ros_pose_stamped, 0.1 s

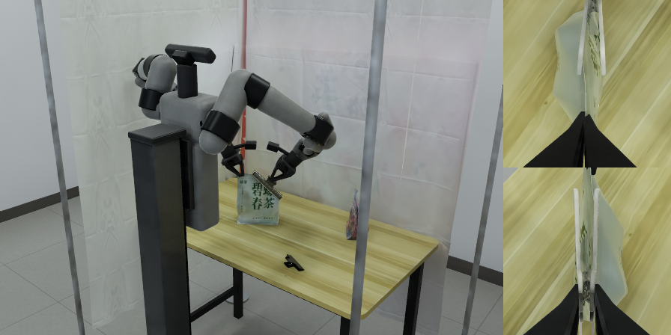R 397 -9 185, -39 57 -73, 84 55 -2, 12. L 335 93 194, 27 -38 -88, -82 -57 -1, 0. Camera -1075 -1114 901, 73 60 -34, 63 -77 0
right_pose: {position: {x: 0.3973, y: -0.0087, z: 0.1854}, orientation: {x: -0.446, y: -0.815, z: -0.169, w: 0.329}}
right_gripper: {position: 0.0116}
left_pose: {position: {x: 0.3353, y: 0.0932, z: 0.1935}, orientation: {x: 0.860, y: -0.451, z: 0.214, w: 0.109}}
left_gripper: {position: 0.0000}

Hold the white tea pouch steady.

right_pose: {position: {x: 0.4000, y: -0.0057, z: 0.1819}, orientation: {x: -0.453, y: -0.813, z: -0.172, w: 0.322}}
right_gripper: {position: 0.0000}
left_pose: {position: {x: 0.3352, y: 0.0933, z: 0.1935}, orientation: {x: 0.860, y: -0.451, z: 0.214, w: 0.109}}
